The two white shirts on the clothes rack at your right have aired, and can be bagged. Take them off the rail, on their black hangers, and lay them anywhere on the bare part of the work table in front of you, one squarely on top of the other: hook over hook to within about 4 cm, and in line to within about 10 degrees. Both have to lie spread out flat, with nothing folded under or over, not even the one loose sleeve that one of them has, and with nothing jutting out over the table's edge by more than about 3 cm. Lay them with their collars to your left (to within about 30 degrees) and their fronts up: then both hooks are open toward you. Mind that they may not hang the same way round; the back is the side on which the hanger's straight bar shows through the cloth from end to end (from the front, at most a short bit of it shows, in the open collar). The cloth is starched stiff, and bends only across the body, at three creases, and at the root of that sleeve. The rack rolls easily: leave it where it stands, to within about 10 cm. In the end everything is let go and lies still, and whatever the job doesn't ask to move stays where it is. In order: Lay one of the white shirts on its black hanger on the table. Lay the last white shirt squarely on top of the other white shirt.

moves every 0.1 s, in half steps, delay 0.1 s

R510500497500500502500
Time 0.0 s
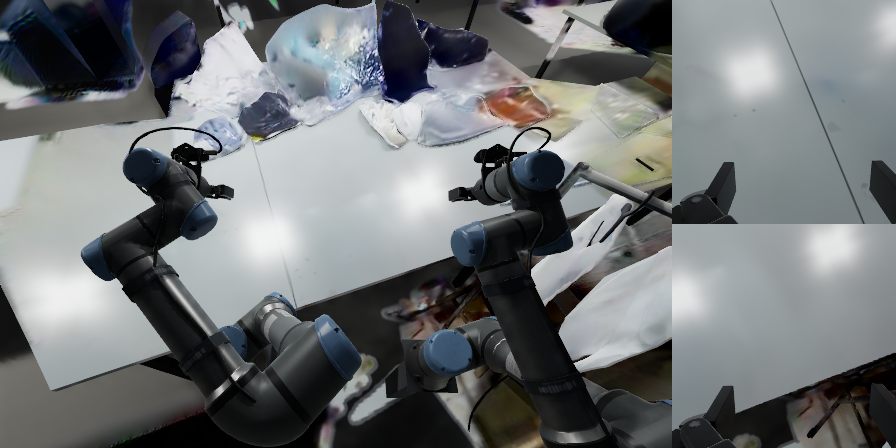C555 R595663389501587550600499499088 L410665392502587549600498500088

R518498495498498504500
R545494488498494508500
R563490483499490510500
R597478471507484512500
R612468466513476509500
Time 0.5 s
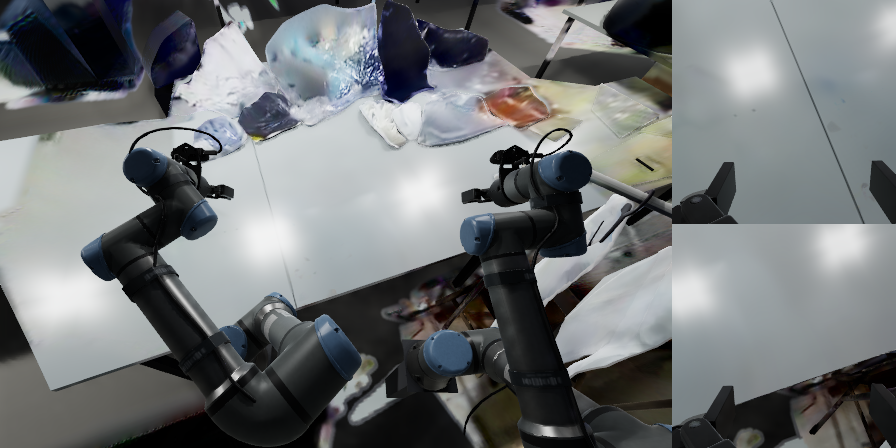C555 R606661385493587549600505505088 L410665392502587549600498500088

R620462459520468501500
R612462460524464493500
R596468459523458481500
R586474459520454471500
R566482460514446461500
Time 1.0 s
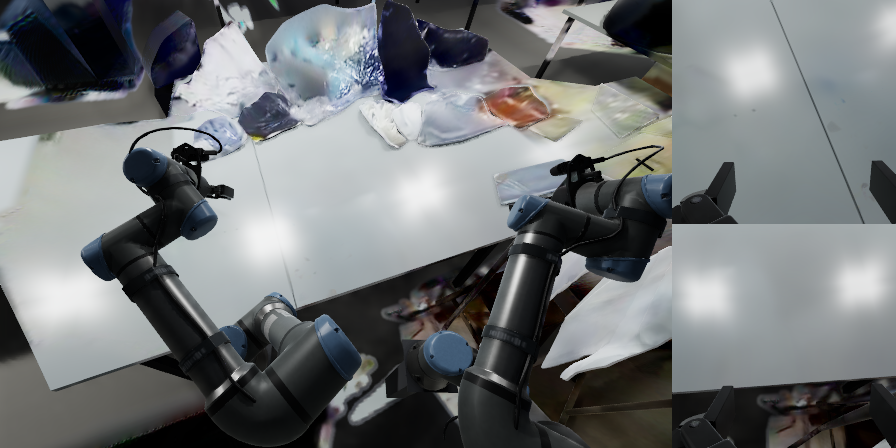C555 R628654377483580558595497531088 L410665392502587549600498500088

R556486461510444457500
R544480462504442456500
R540476460500442454500
R536464458495444452500
R536458454493444452500
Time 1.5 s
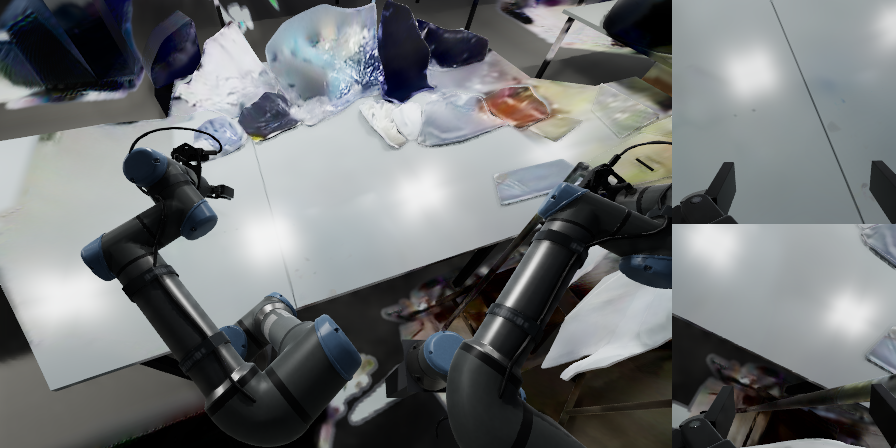C555 R640650368485583554566467568088 L410665392502587549600498500088

R534448454491444452500
R535444452490442454500
R538440456488442455500
R540440458484442457500
R544444466482440459500
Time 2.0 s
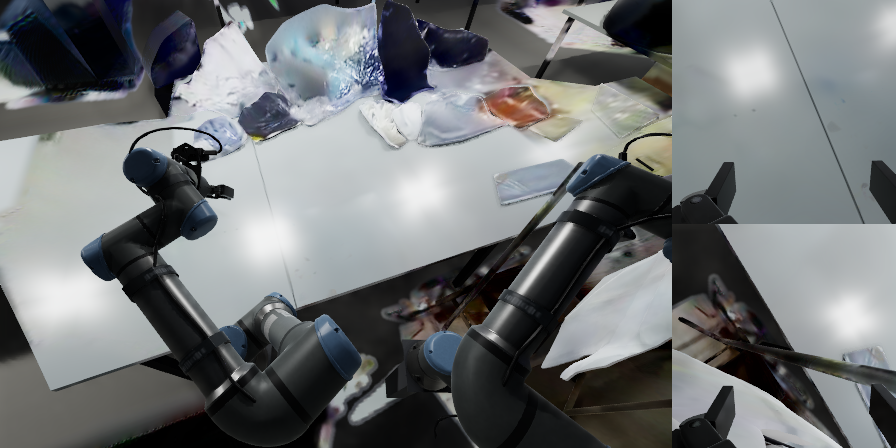C555 R648638357495590543515458590088 L410665392502587549600498500088

R548446469480440461500
R557450477480438465500
R561452481478438465500
R570458490476438469500
R576462494474438469500
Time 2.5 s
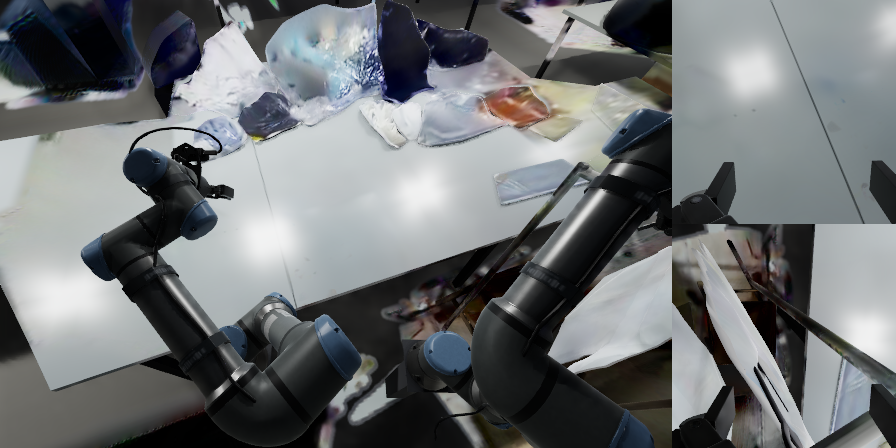C555 R660626351505596527460477589088 L410665392502587549600498500088

R572472500477446475500
R564480503481456479500
R544488504487472489500
R532492504492482492500
R514498501496492496500
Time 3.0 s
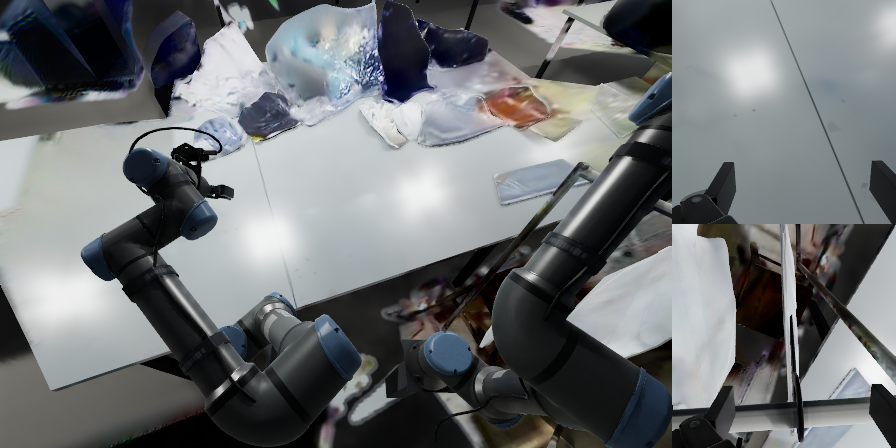C555 R674621351514598516429498570088 L410665392502587549600498500088

R506500502
hold
hold
hold
R498514500498500502500
R496530498496500504500
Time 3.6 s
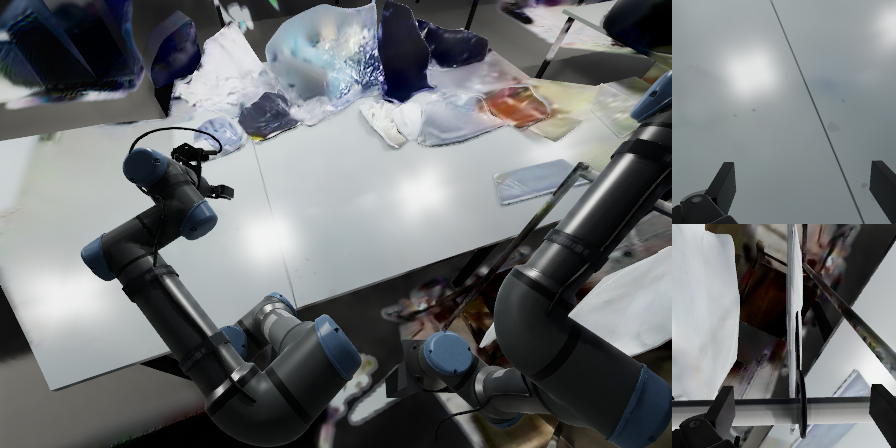C555 R675621351514598515427500569088 L410665392502587549600498500088

R492572498492500506500
R488604499490500509500
R488628499489500511500
R492628496489500513500
R494626498487500513491
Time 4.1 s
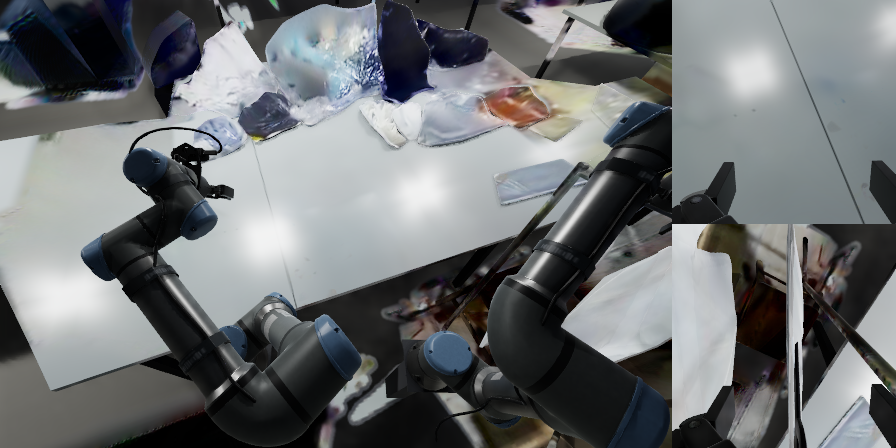C555 R673644351507599507427500568088 L410665392502587549600498500088

R496624498487500513491
R498614498490500509483
R500604498496500504491
R500582500500500500487
R500566500500500500495
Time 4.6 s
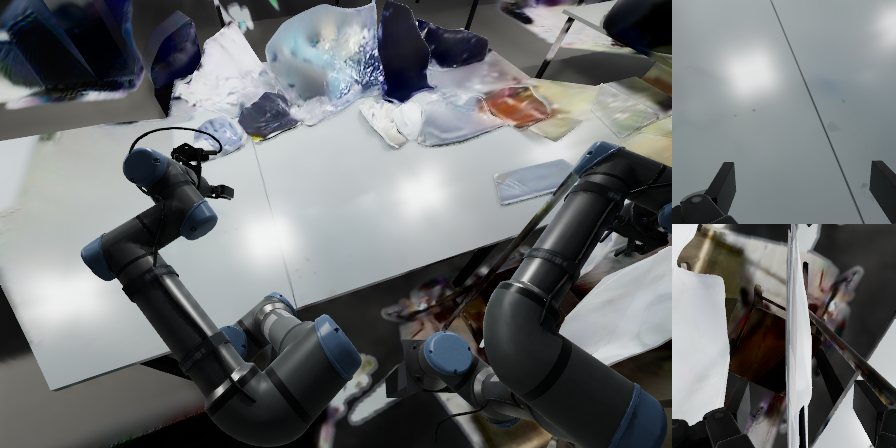C555 R673667351501600501427500568070 L410665392502587549600498500088

R500542500500500500494
R500528500
R500510500
R500504500
hold
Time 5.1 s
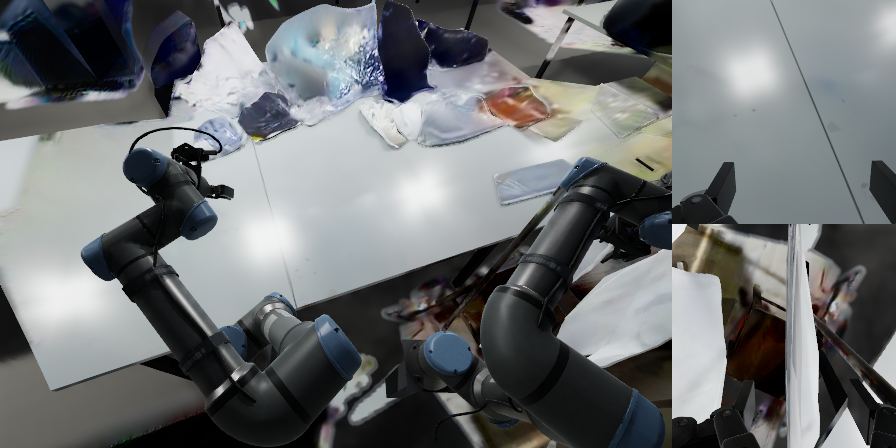C555 R673675351501600501427500568064 L410665392502587549600498500088

hold
R500500500500500500460
R500500500500500500460
R500500500500500500460
R500500500500500500460
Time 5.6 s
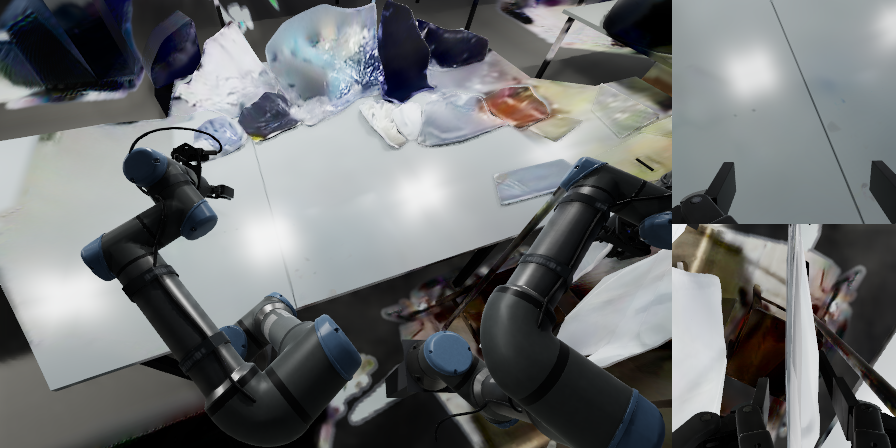C555 R673675351501600501427500568037 L410665392502587549600498500088

R500500500500500500472
R500500500500500500479
R500500500500500500490
R500500500500500500490
R500500500500500500490
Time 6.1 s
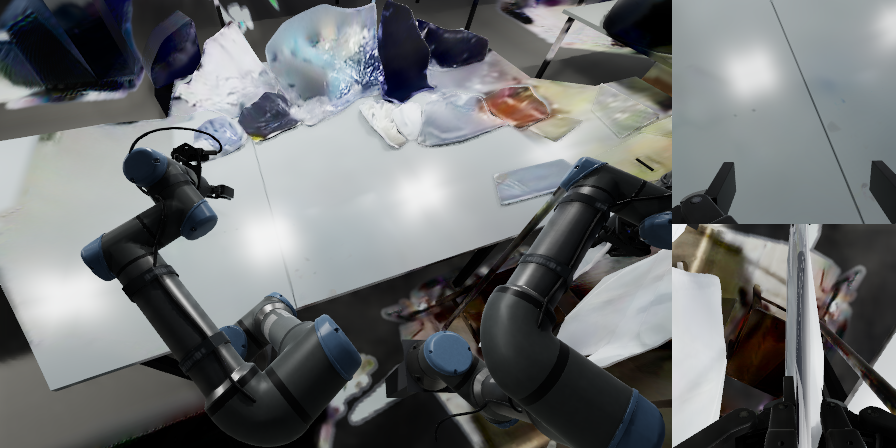C555 R673675351501600501427500568011 L410665392502587549600498500088

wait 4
R498488500
R498476500
R496464496
R494464494
R487474487
R483482481
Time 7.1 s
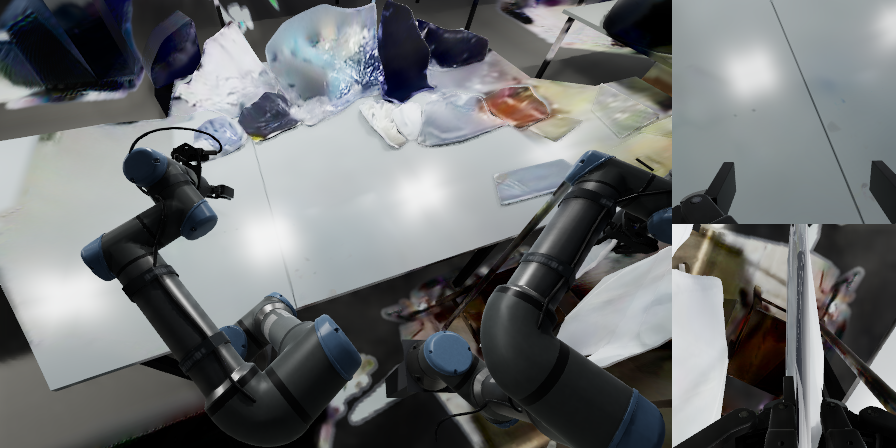C555 R672670350501600501427500568011 L410665392502587549600498500088

R470492468
R462498458
R457502454
R460504458
R475504475
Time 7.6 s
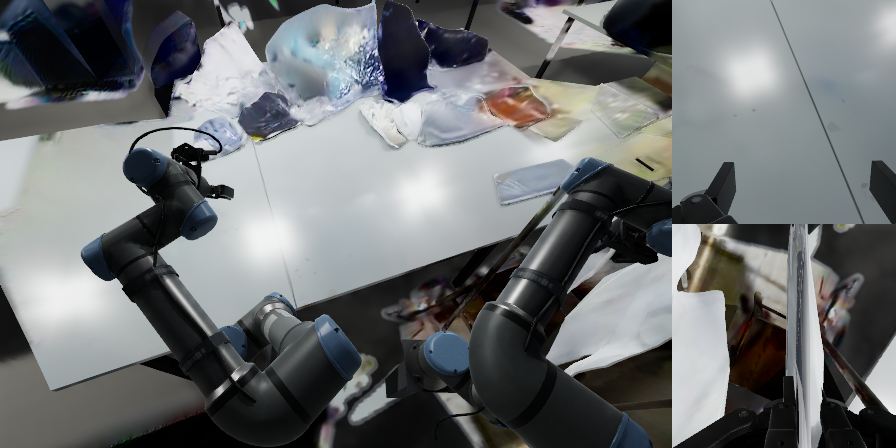C555 R665668342501600501427500568011 L410665392502587549600498500088

R489502491
hold
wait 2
R498502502500506500490
R494502504500510502490
R487506511502522502490
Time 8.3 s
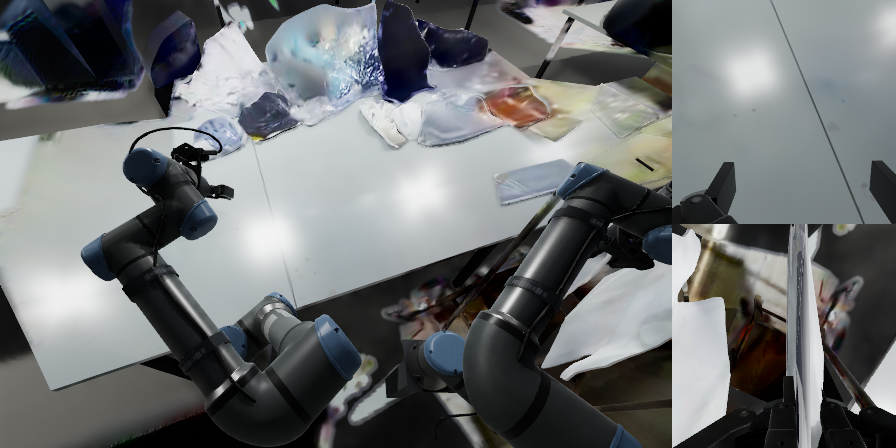C555 R662669340501600501428500570011 L410665392502587549600498500088

R481508517502530502490
R470512530502546502490
R462512538502554502490
R436504534502560502490
R415496523502558500490
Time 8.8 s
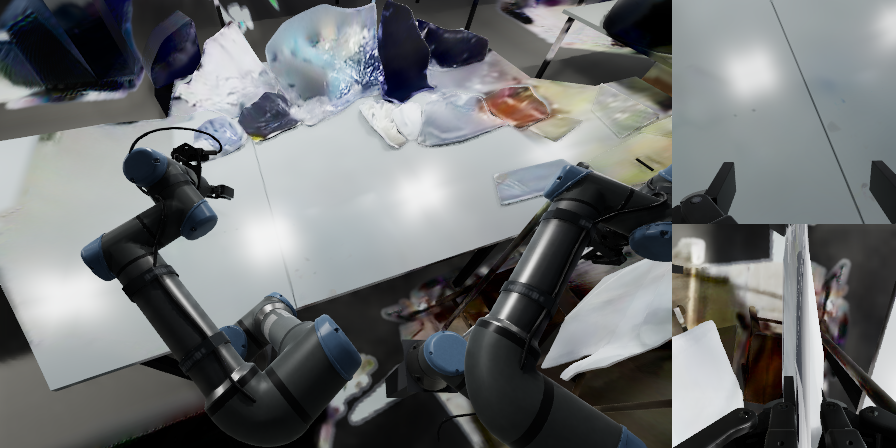C555 R656671346500600502453498588011 L410665392502587549600498500088

R390468506498556500490
R382448496496554498490
R386414496496546498490
R396398500496540498490
R412380511496530500490
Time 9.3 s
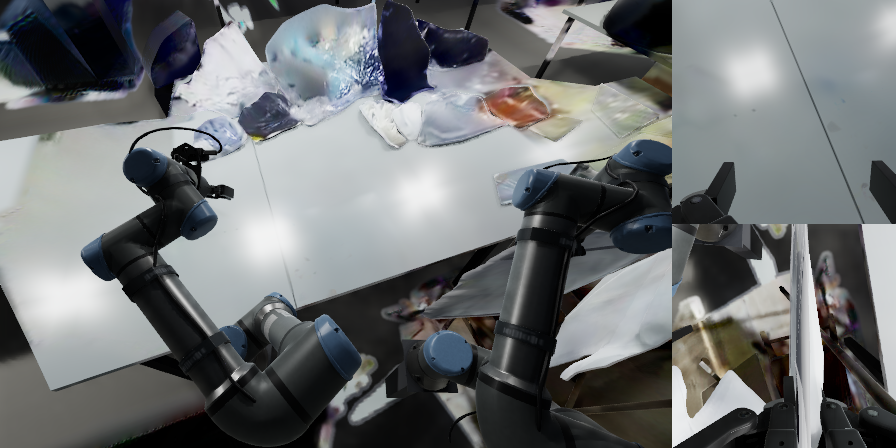C555 R630658347502600500496500600011 L410665392502587549600498500088

R421376514496526500490
R431372524498520500490
R433372526498518500490
R436372534500516500490
R434372536502516500490
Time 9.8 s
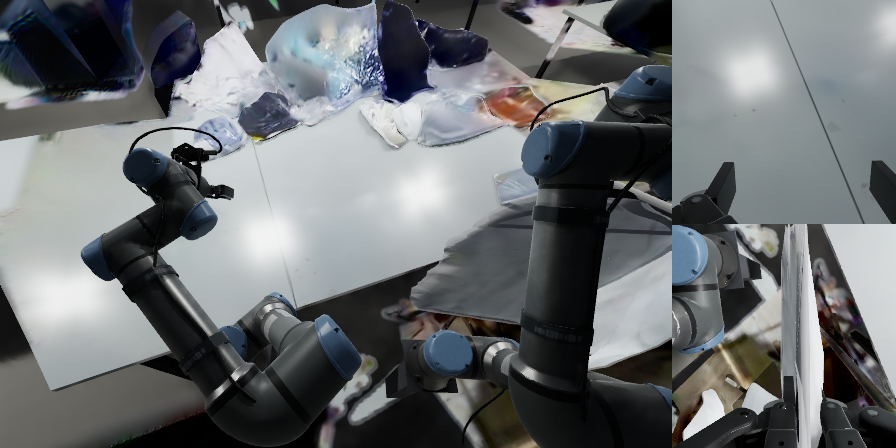C555 R613628352501600497513502599011 L410665392502587549600498500088

R431386558508518498490
R428402576512522497490
R430440606516528497490
R432466622516534497490
R439496635518536495490
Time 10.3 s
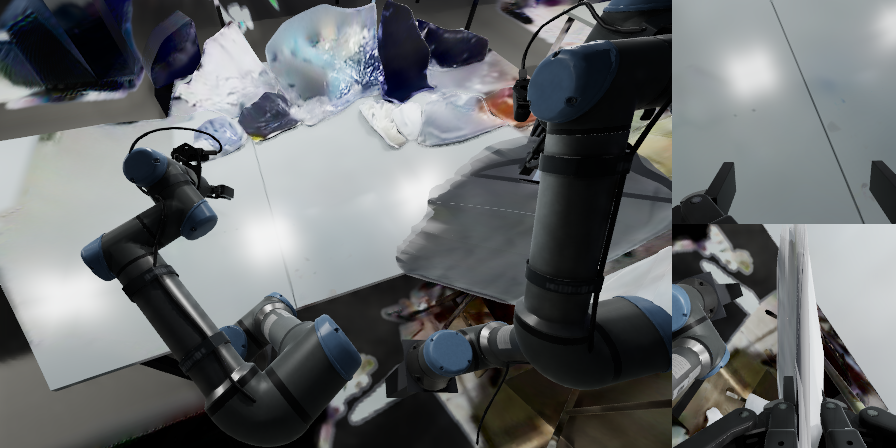C555 R599609368503600505530494595011 L410665392502587549600498500088

R443502639520536493490
R449512641522534491490
R451514641523534489490
R456516643523534487490
R458518642525536485490
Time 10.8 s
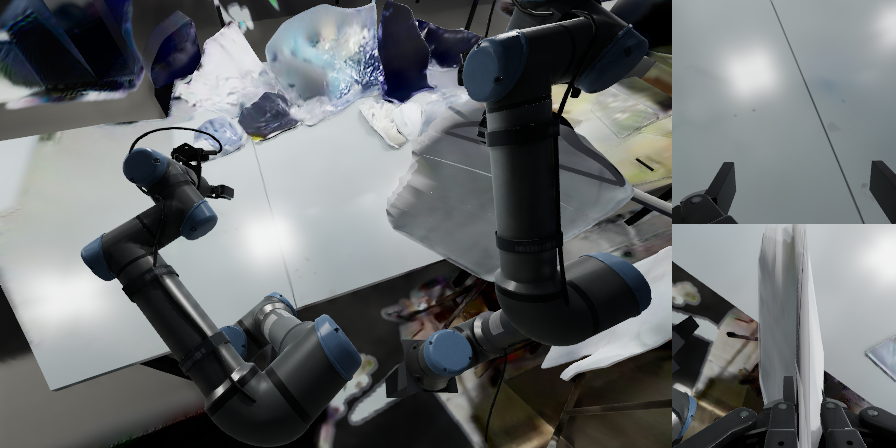C555 R587611399513597520554476581011 L410665392502587549600498500088

R466520644525534483490
R470520644525532481490
R480522647523530477490
R486522647525530475490
R506526646526530471490
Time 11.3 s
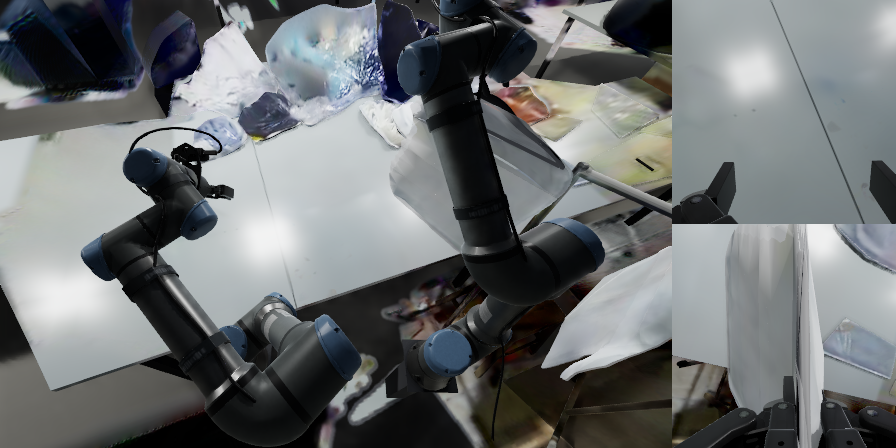C555 R580615433534588532566453558011 L410665392502587549600498500088

R520530643526528469490
R542532640526528465490
R555534633524526465490
R575536624522526461490
R584540618520526459490
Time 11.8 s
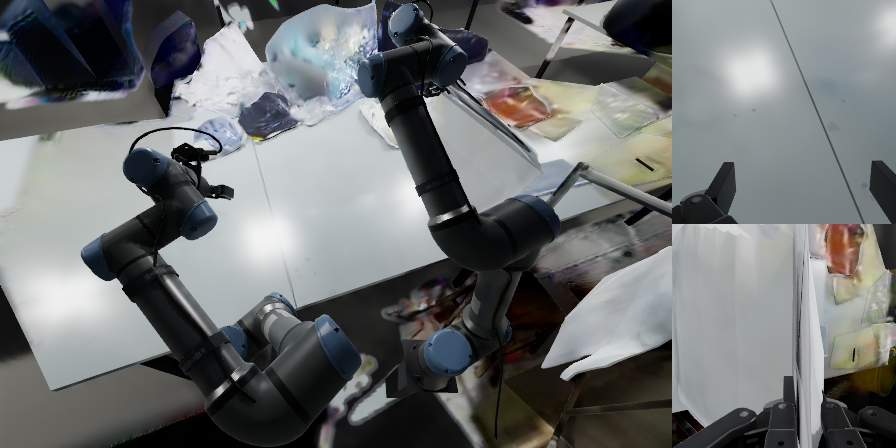C555 R587622464563568537560427532011 L410665392502587549600498500088

R598542607518528455490
R602542601516526455490
R592536581512522461490
R578528566510518469490
R550518541507512482490
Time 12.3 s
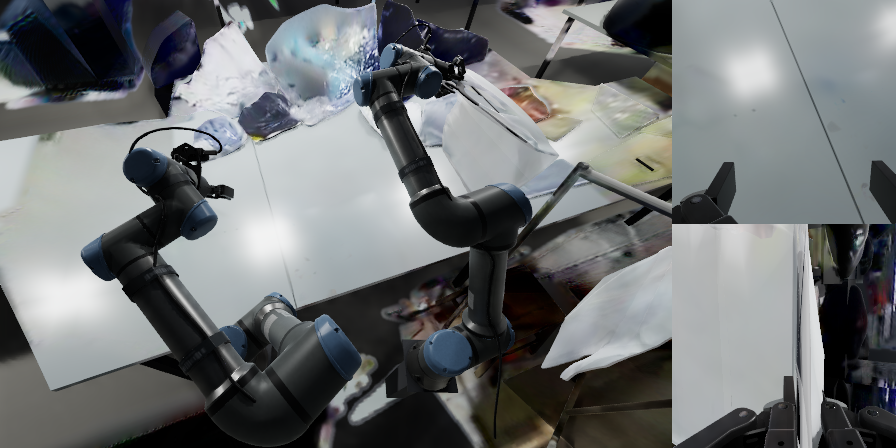C555 R608631487587539530537408511011 L410665392502587549600498500088

R536512528503508488490
R515506511500502494490
R508504506
hold
R500496498
